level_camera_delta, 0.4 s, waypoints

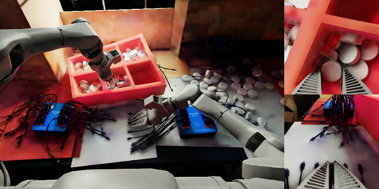R -70 784 483, -81 58 -5, -6 0 100, 8. L -184 704 695, 4 94 34, 58 26 -78, 48. Camera 801, -2 76 65, 100 2 0

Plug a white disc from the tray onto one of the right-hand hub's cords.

R500500500500500500492 L503489498500500500490
